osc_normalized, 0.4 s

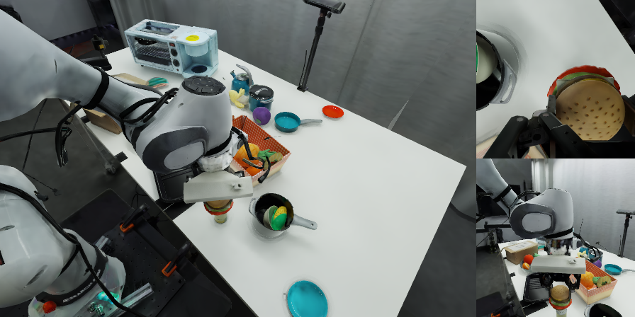R 330 -138 145, 0 -1 -100, -70 71 0, 67. Camera 99 -391 698, 51 41 -75, 62 -78 0

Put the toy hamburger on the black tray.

[0.023, 0.281, -0.003, 0.001, 0.004, 0.116, 0.41]
